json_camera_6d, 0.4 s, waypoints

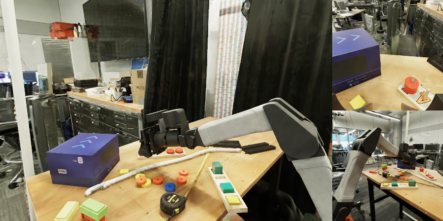R -81 159 708, -75 15 65, 62 -18 76, 50. Camera 393, -2 -97 -23
{"arm": {"position": [-0.081, 0.159, 0.708], "rotation": [-0.231, -0.972, -0.043, 0.621, -0.181, 0.763], "gripper": 0.050}}

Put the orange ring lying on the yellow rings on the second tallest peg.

{"arm": {"position": [-0.062, 0.207, 0.602], "rotation": [-0.382, -0.924, -0.010, 0.492, -0.213, 0.844], "gripper": 0.050}}
